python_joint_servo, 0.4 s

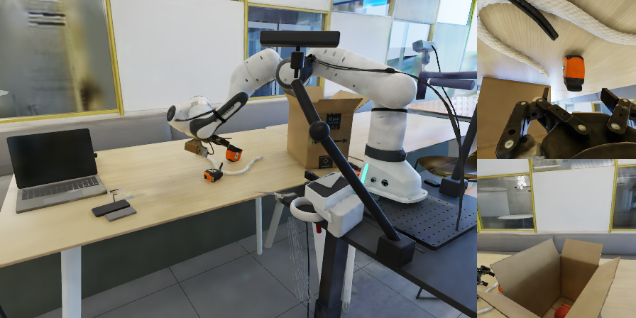R joints 39 69 6 -55 -52 88 135, 623 292 96, 20 -80 -56, 97 24 0, 84. Camera -585 926 496, 81 -48 -33, -51 -86 0
arm.servo_j([0.678, 1.197, 0.101, -0.964, -0.914, 1.529, 2.348])
arm.gripper.move(0.084)

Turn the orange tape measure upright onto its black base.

arm.servo_j([0.663, 1.246, 0.090, -0.930, -0.924, 1.545, 2.338])
